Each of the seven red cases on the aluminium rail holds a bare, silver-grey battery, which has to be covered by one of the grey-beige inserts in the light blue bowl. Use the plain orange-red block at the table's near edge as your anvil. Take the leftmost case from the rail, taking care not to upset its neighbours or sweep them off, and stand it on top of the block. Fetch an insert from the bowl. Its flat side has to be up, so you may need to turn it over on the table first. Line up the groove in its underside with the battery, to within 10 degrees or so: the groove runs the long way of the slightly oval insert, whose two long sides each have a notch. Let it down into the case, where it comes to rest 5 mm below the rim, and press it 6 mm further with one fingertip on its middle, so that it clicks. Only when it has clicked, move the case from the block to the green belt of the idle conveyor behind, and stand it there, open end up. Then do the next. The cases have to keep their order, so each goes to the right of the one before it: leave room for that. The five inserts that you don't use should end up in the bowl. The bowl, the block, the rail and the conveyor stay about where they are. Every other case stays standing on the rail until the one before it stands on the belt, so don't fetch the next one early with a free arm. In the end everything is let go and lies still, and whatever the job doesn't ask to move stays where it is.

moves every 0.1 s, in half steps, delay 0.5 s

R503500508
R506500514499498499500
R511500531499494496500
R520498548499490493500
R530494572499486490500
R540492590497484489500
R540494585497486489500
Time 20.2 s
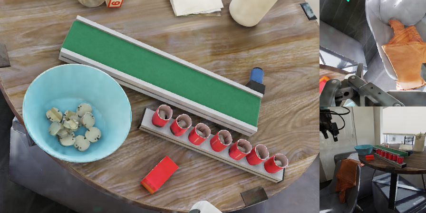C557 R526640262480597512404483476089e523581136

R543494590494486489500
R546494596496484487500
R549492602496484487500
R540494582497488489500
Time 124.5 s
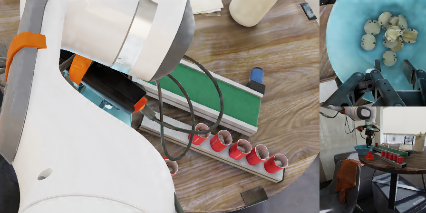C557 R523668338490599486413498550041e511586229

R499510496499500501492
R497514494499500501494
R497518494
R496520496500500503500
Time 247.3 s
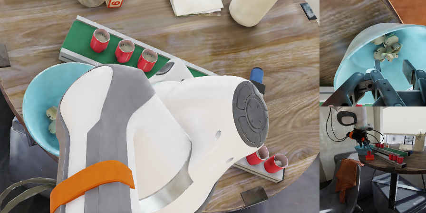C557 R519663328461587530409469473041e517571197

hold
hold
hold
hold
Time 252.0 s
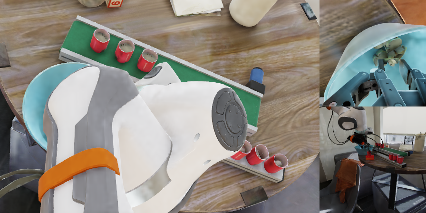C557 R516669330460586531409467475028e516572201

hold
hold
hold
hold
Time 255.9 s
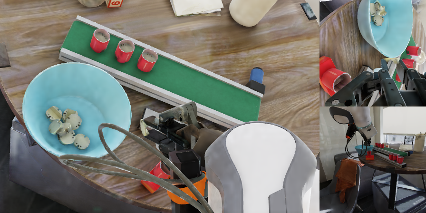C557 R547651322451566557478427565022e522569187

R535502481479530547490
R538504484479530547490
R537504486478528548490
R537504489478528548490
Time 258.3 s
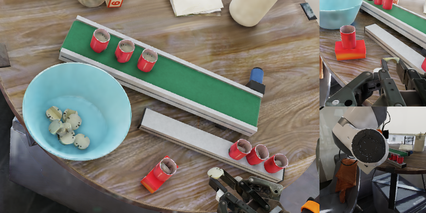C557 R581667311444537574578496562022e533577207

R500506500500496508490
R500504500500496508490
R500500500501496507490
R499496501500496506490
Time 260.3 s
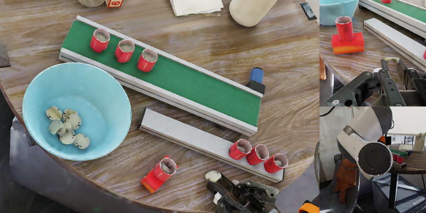C557 R582672311442536573578500563022e535579212

hold
hold
hold
hold
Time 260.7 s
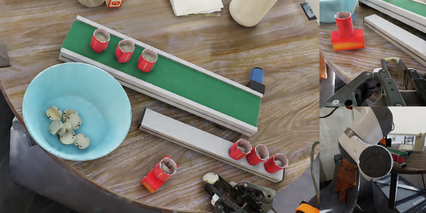C557 R582674311442537572578501562022e536580213

hold
hold
hold
R499500499500500500514
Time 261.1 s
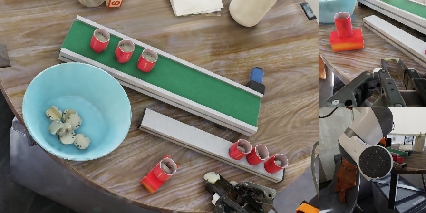C557 R582673311442536573578500562022e536580213

R499500499500500500514
R499500499500500500514
R499500499499500501507
hold
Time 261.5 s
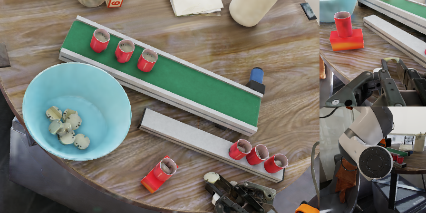C557 R582673311442536573578500562022e536580213

hold
hold
hold
hold
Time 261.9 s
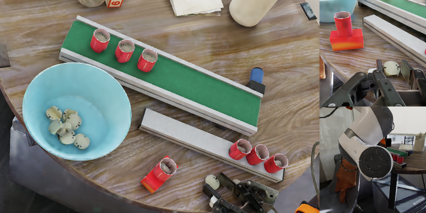C557 R582673311442536573578500563036e536580213

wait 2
R503492494
R506486491
R510478487
R513470484
R508468486496498496500
R504472487490498493500
R500476489480498486500
R500482492472500480500
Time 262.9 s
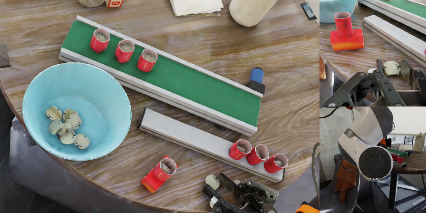C557 R583673311442536573578500562036e536580212

R499484496463502472500
R497484500459502468500
R497482500457504466500
R499482499457504466500
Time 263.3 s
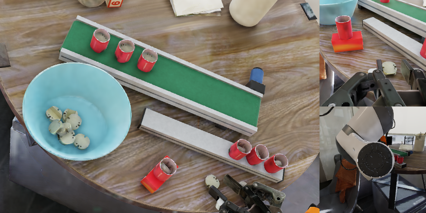C557 R584670309442538572578501562036e535579210

R501484499459506465500
R504484499459506465500
R503486500459506465500
R503484503460506463500
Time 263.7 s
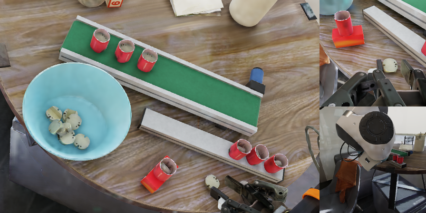C557 R584670309448558563578503562036e532576206

R503484506460506463500
R504484507463504463500
R506484508469504466500
R507484510472504469500
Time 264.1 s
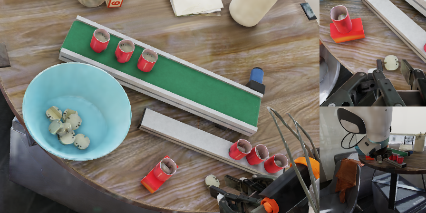C557 R583670308459578548580505560036e528573202

R509484508479504473500
R509486508481502476500
R507486510484502479500
R507488510486500480500
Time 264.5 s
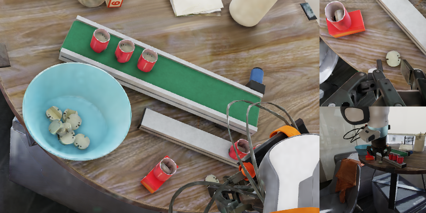C557 R583669308473592530582505557036e526573201

R506488511487500485500
R504490510489500486500
R503492511491498489500
R503494511493498490500
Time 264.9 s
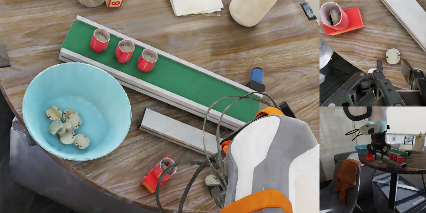C557 R583669308483597520584503555036e525573202

R503496511494498492500
R503498511496498493500
R501496510497498494500
R501494510499496493500
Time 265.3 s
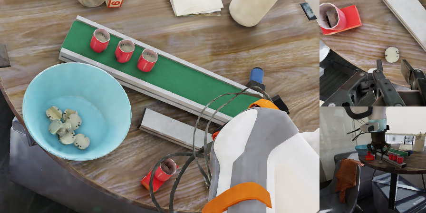C557 R583669308488598515584502554036e524573203

R501490510500496494500
R501488510500496494500
R501488510500496494500
R501488510500496494500
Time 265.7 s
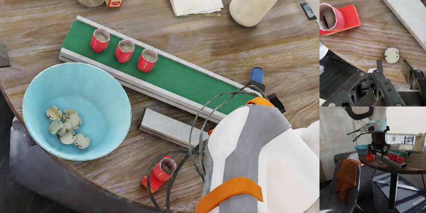C557 R583670308489599514585502553036e524573204

R501490510500498494500
R501494507
R501496504
hold
hold
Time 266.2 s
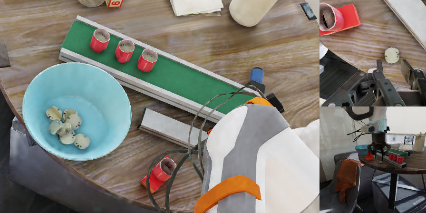C557 R583670309490599513584501554036e524573204

hold
hold
R501508501500504500500
R501512501500508500500
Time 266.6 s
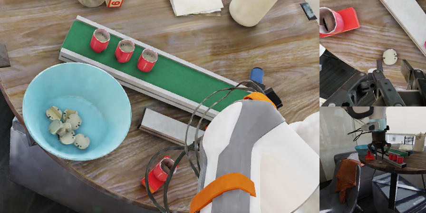C557 R583669310492599513584500554036e523573204

R503518503500510500500
R501522504500512500500
R501520504501510499500
R500520503503510500500
R499518504503510500500
R496514501503508500500
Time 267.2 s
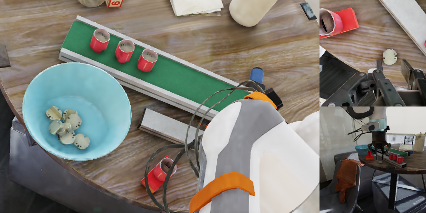C557 R583670310492599513585500552036e523574205

R494512500
R494508500
R496508499
R496506499
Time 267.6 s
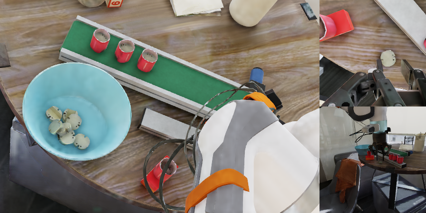C557 R584672310494599513588500547036e523574206

R496506499
R494506497
R494504497
R494500497
